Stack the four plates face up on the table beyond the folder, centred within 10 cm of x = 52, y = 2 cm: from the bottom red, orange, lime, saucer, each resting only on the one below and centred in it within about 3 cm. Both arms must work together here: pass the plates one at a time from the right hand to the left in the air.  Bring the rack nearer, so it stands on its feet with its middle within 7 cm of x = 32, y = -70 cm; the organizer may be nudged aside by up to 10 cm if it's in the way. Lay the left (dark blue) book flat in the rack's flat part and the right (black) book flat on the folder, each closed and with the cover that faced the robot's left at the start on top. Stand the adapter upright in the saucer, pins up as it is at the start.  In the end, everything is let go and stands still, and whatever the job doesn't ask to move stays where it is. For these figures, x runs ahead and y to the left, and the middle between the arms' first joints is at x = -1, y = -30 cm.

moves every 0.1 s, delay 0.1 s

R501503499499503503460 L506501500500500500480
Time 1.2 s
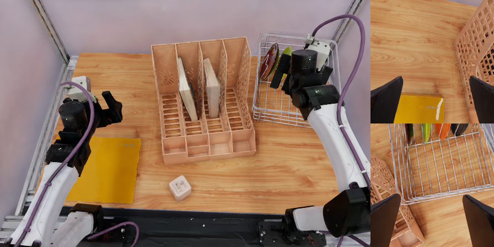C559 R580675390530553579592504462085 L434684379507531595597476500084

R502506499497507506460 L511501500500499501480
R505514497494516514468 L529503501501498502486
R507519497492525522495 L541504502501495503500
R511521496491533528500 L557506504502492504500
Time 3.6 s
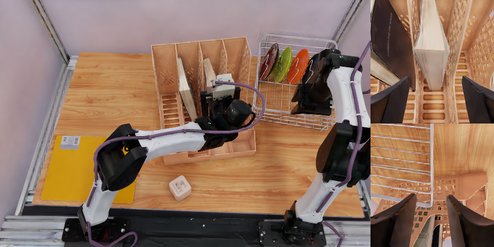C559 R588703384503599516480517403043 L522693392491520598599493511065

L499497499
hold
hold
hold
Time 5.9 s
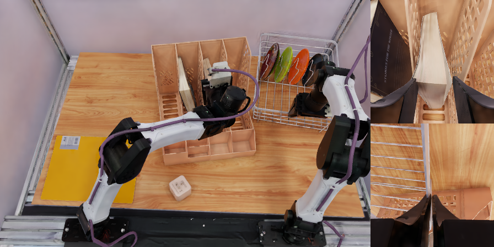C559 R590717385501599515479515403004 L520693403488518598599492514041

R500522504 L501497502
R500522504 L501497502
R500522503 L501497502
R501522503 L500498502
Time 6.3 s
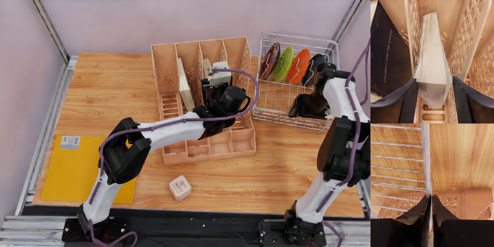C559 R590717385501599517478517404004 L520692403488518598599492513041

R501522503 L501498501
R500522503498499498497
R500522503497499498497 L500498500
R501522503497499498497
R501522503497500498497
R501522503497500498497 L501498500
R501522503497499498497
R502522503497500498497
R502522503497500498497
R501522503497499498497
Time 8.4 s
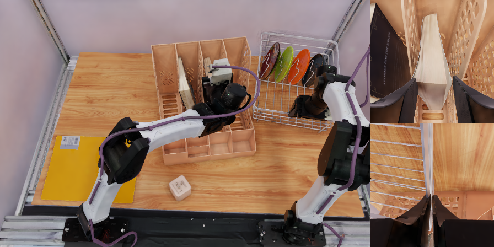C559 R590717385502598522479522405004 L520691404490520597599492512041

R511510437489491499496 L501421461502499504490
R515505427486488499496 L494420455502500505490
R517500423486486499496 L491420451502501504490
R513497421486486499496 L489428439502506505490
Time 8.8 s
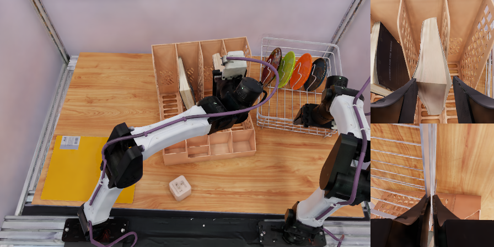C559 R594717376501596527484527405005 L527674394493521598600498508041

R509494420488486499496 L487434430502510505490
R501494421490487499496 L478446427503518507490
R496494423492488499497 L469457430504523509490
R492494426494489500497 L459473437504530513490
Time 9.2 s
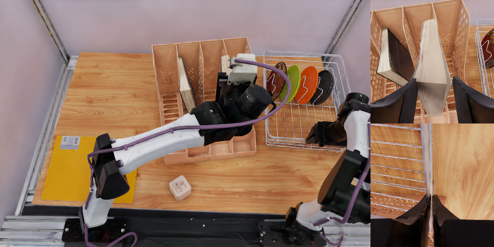C559 R599717357501598521490521403004 L527659375506521598600502493041

R491494429495490500497 L456479446505533515490
R491494432496490500497 L451499460502527525490
R491494435497491500497 L446516469499520535490
R490494447498491501497 L443535478497513545490
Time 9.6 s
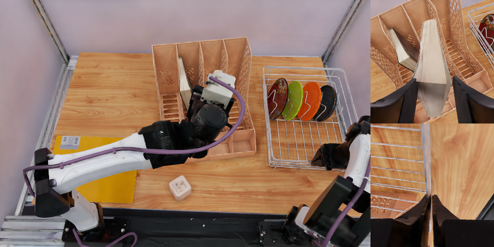C559 R599717337501598518493518402004 L512654359530523593593516467041

R490494459499491501497 L437555481495508554490
R490497476499492501497 L429565482494506559490
R490500488500494502497 L421565483494505560490
R491500496500497501535 L413561484494505558490
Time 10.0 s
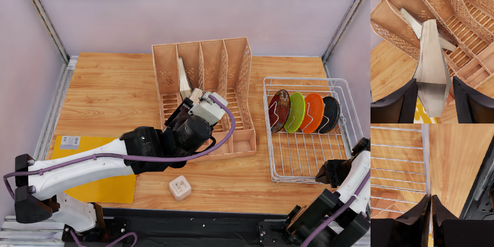C559 R599717326501599516495516401004 L500664354527536589579544458041

R491500499500500501535 L408558485494504556490
R491500498500500502530 L407556487494504553490
R493498499 L407554489494504550490
R494488499 L407553491494504547490
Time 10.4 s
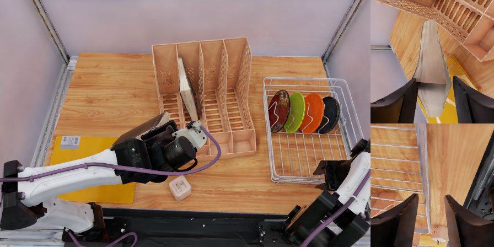C559 R598718326501599515494515401037 L476684349509553584547572449041

R494479499 L409552492493505544490
R493457504501495499500 L415547493494505540490
R492438509501492496500 L422543494494506537490
R486444526500478490500 L441532496495506531490
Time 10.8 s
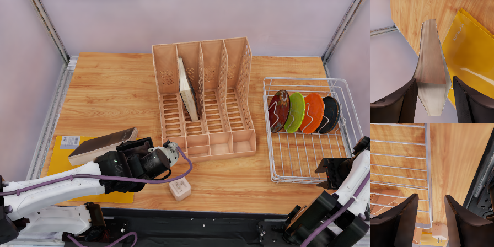C559 R599712327502599517496517402037 L452700347494560580523579443041

R479463538497468486500 L456522498496506526490
R476483546495462482500 L474511499498505520490
R482490550496462478500 L482507500499504517490
R490487555502463474500 L485505499500503515490
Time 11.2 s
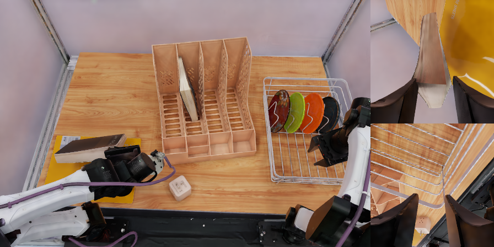C559 R591701340506598518532515407037 L442707346488561578511579440041

R494483560506463472500 L484504499500502514490
R495482563508461471500 L483505498500501514490
R496481565509460470500 L483505498500501514490
R495481566509459470500 L484503499500500512490
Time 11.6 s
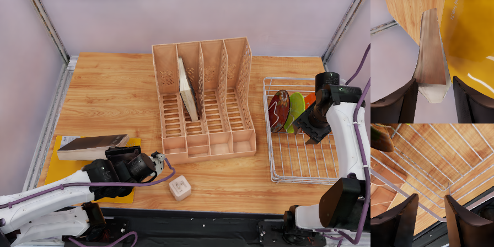C559 R587700355517596523564507423037 L442707346489561578508579439041

R494479568510459470500 L487499500502500510490
R495478564510461472500 L490495501502499507490
R495477561510463474500 L492495501503499505490
R497478547508471479500 L495496500502499503490
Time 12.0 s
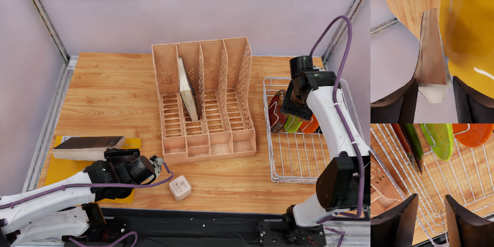C559 R583699374526589537589493454037 L440709346485561578501579438041

R498479537508478483500 L497498500
R500481523506486488500
R501483515506492492500
R500483510505495494500
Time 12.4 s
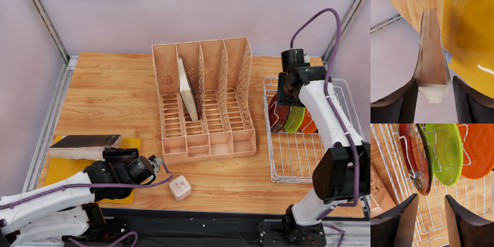C559 R582697385528584547595481477037 L438708346483559579498580440041

R499484509505497496500
R499485508505498496500
R499486507505498497500
R499488506504499497500
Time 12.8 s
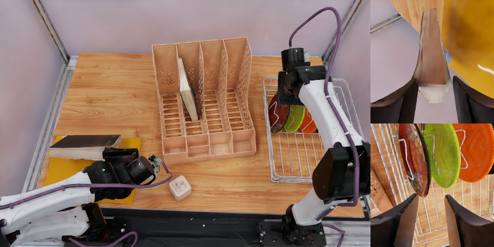C559 R582696386529582549595479479037 L438708346483559579498580440041

R499492503503499498500
R500494501
R500497500
hold
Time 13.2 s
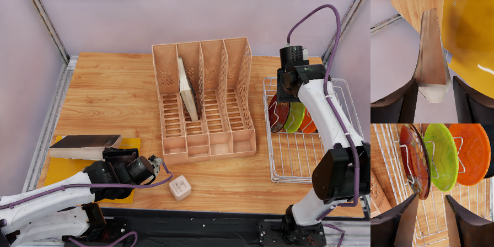C559 R582694387530580551595477480037 L438708346482559579498580440041

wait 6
R500505502 L501506500500499500490
R500511504500499500500 L500512499500498501490
R501523508500498499500 L500523499500496502490
R503536510499497499500 L501529500500494503490
R506544510 L503525501502495502490
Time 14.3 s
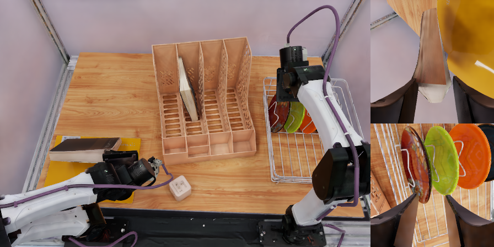C559 R582695389530579553595477480037 L437712345480560577499579438041

R508545511 L504519502503495501490
R508539511 L504508503504497499490
R508535510 L504501503504498497490
R506527507 L504499503502499497514
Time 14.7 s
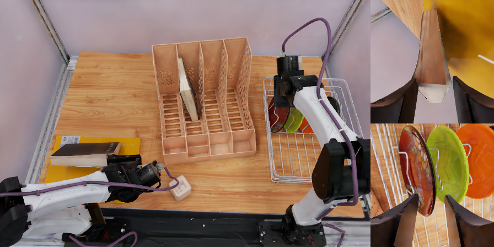C559 R583704391531578554595475482037 L437719345474559576497578438041

R503521504 L504498504501500497514
R502518502497500501500 L504500504499502495528
R502518500496500501500 L504504504497504493517
R502518498496500501463 L504509503494506491524
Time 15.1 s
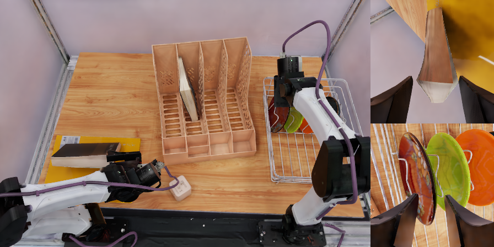C559 R584706393531577556595476481037 L437717346474558577497580440062

R502516497495500501463 L505516501490509490515
R501510496497500501475 L508524498486512489512
R496505498498499502494 L510528496484514487500
R495505498498499502494 L513530495484515487500
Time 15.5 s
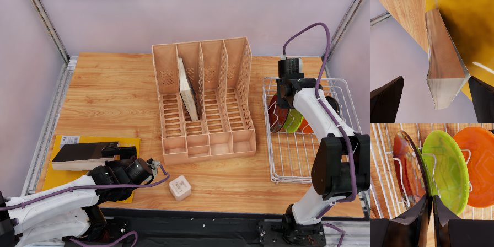C559 R585708392532578554595474481007 L434719347480562576501578437082

R495505498498499502494 L515530494484516486500
R496497498 L518527494486515487500
R497489498 L519523493488515487500
R500468498 L521518491490513488500
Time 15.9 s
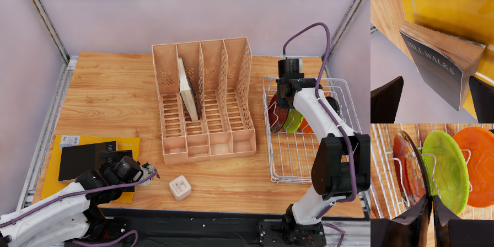C559 R585708392532578554595474481007 L433725345489570571501571430083

R502449497 L520514490491511489500
R504431496 L518503489492509491500
R505421496 L515494487492507492500
R503422482 L516475481493505492500
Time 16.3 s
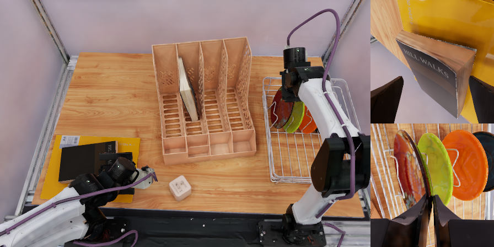C559 R587697392532579552595473483007 L434726344498572569500569428083

R502427468 L521455479494503490500
R485440449499499510494 L535444482495494479463
R474448435498499517494 L540446484494483470463
R452465435500499530494 L547456488492473463472
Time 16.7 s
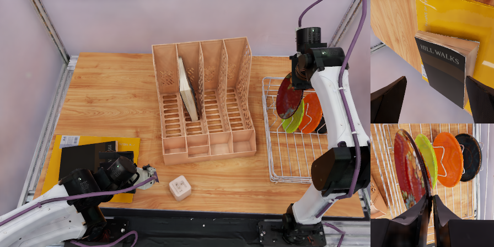C559 R586679388527581552596477484007 L441711340507572569505569428061

R433477442502499540494 L554462491491469458500
R419491452503498547494 L555465493491467454500
R410503458501497551494 L555465495491466450500
R406505464501497554494 L549469495489467449500
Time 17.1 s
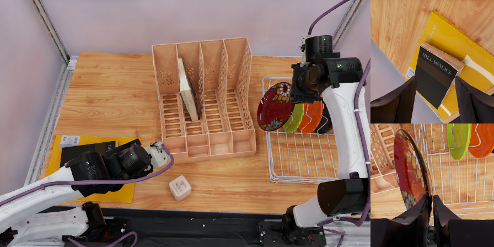C559 R572676371501586551598509485007 L454698340512571569544559432047

R404498472504498555494 L544472495487469448500
R404490477507498557494 L539476495485472448500
R404484479508498557494 L538480495483474447500
R413479483508498553494 L539479496482476446500
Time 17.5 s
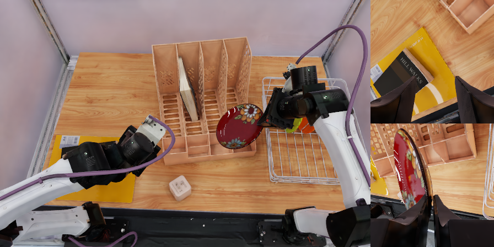C559 R548686359463580547585550483007 L462690341518569570582530450047

R423473488508499549494 L542475496483477443500
R441467496509499539494 L544470496484478442500
R456464501509500532494 L545468497485479442500
R471461505509499523494 L545468497485479442500
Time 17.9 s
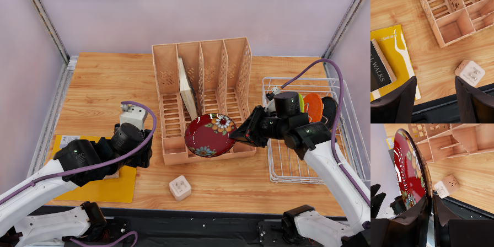C559 R529690353437562548562576482007 L466687342527567569596487475047

R480463505509499516494 L543468498485479442500
R486467502508498512494 L542471499485479443500
R488471500507497509494 L540473499485479444500
R490473498507497508494 L538473500486481448500
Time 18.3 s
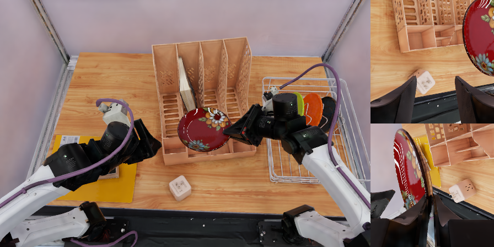C559 R526687355433554551554582483007 L472681342537559572586449498047

R490475497507497508494 L535473500487484452500
R491476498507497507494 L530475499490488461500
R494481498505498505494 L525479499493492469500
R497489500503499503494 L520483498495497478500
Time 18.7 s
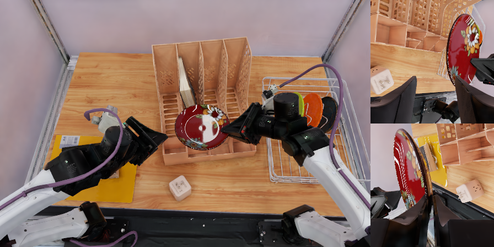C559 R523683354429548552549586487007 L477676343543551575556420523047

R499496502 L517487498497500484500
R500498502 L515489497498502489500
R501499502 L514491496498504491500
L514493495498505492500
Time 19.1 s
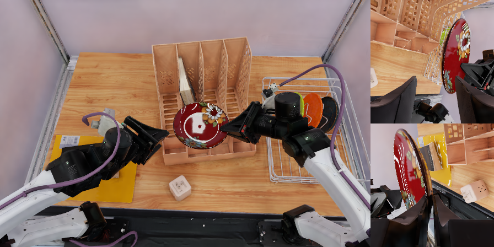C559 R523681354428546552547587489007 L478675344543548577546415527047

L514493494499506493500
L513494494499506494500
L511497494498506496500
L508499495498505497500
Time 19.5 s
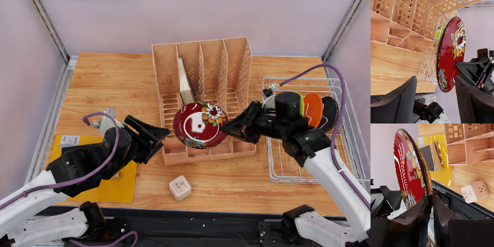C559 R523681354428545552547588490007 L480673344546546576542413527047

R501502501 L505501496499503499500
R501502501 L502500498
R501502501
R501502501
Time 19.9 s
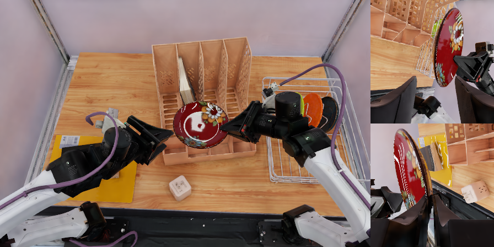C559 R523680354428545552547588490007 L482672343550545574541413526047

R500502500
R500502500
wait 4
L506505504498499500500
L512509508497499500500
L522515514497500499500
L531519519
L530517518
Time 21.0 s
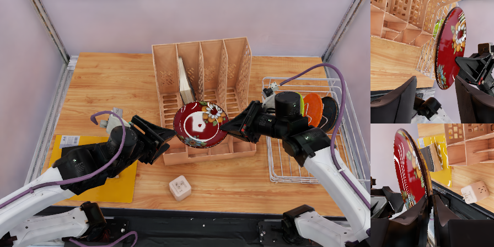C559 R523681354428545552547587489007 L484674344549547573541413528046

L527510515500500497500
L517500510501500496500
L509492506502500494500
L504491503502500495460
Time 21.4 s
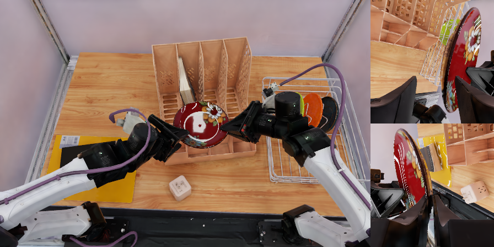C559 R523681354428546552548587489007 L493682348547551572544416531046

L502493501501500497460
L500495500500500498465
L497498499500501499493
L497498499500501499494
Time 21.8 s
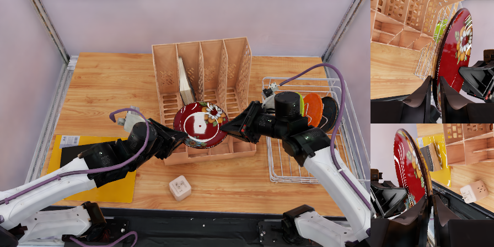C559 R523681354428546552548587489007 L494681349549548573541414530007

L497498499500501500494
L498499498
L499499498
L499499498
L499499498
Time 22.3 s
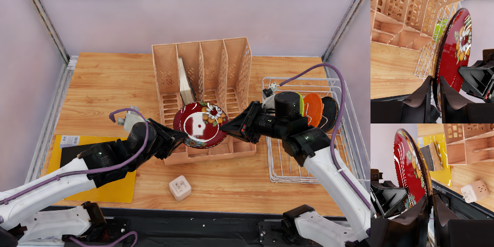C559 R523681354428546552547587489007 L493680349549548573541414529007

L499500498
hold
hold
hold
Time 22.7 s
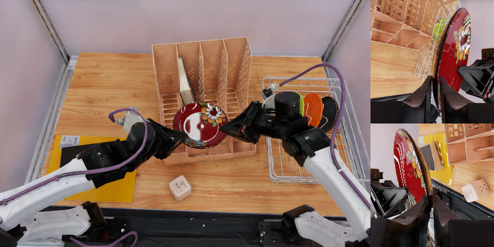C559 R523681354427546551547588488007 L493680349550548573540413529006

hold
R501500501501500499531
R501500501501500499531
R501500501501500499527
R501503499 L501494503501498497494
R500504498 L502492504502498496494
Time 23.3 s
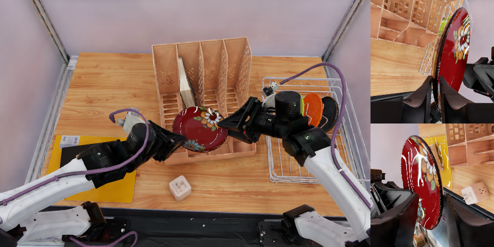C559 R523680355428545553547587490037 L493682347549551571544415530006

R500504498 L502492504502498496494
R500503498 L502492504501498496494
R500503498 L502492504501498496494
R500503498 L502493504502498497494
R508499497 L494495505502497497494
R515495495 L487498507501496497494
R533491496498500496500 L464507512501493499494
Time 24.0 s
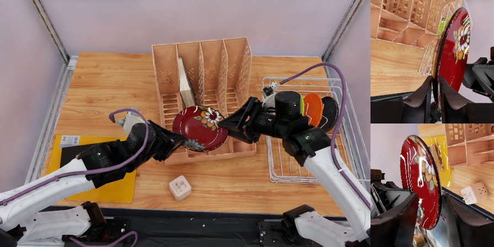C559 R523680355428545553548587490037 L492682348549550571543415530006

R549487497499499493500 L447514515500491500494
R563498506499498481500 L431521517500490501494
R569514512497497472500 L426526515499491502494
R571531516493495464500 L429530513498494503494
